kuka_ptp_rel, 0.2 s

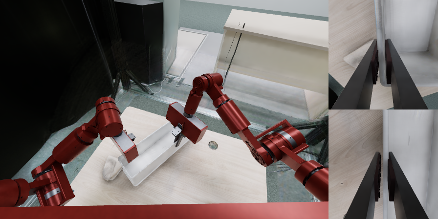R joints 157 -103 -117 -44 36 110 -96, 451 -58 115, -16 20 -97, 76 65 1, 6. L joints -118 -101 147 -101 -21 124 -17, 400 155 115, 0 0 -100, -77 -64 0, 6. Torso joints 589. Base. Camera 111 3 727, 66 -1 -75, -2 -100 0

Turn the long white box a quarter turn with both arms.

R: PTP_REL {A1 0.65, A2 -0.08, A3 0.35, A4 -0.71, A5 0.14, A6 1.06, A7 0.57}
R: GRIP(0.0)
L: PTP_REL {A1 -0.74, A2 -0.40, A3 -0.36, A4 -0.78, A5 -0.50, A6 1.42, A7 -0.32}
L: GRIP(0.0)
